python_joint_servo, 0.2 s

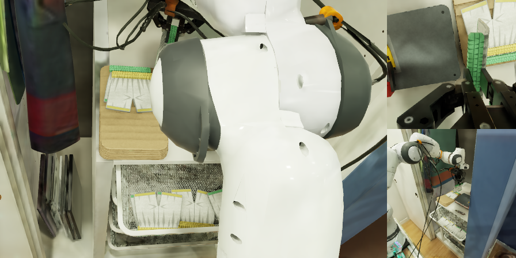R joints 10 36 -10 -82 6 118 10, 716 23 191, -2 -1 -100, 18 98 -1, 17. Camera -10 184 885, 55 -22 -81, -9 -98 20
arm.servo_j([0.169, 0.624, -0.180, -1.428, 0.104, 2.057, 0.171])
arm.gripper.move(0.017)

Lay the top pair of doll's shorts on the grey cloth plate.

arm.servo_j([0.187, 0.660, -0.250, -1.378, 0.162, 2.051, 0.542])
arm.gripper.move(0.000)
